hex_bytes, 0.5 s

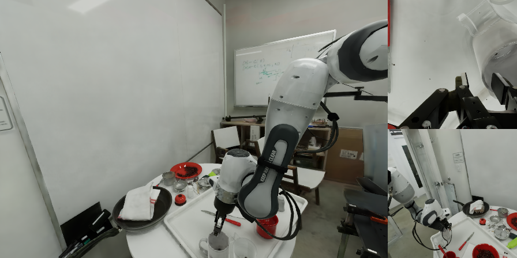R 58 542 496, -23 97 7, -32 0 -95, 32. Camera 649, -1 25 97, 100 6 0

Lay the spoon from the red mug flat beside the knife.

90E66C75C864A81BCC77D
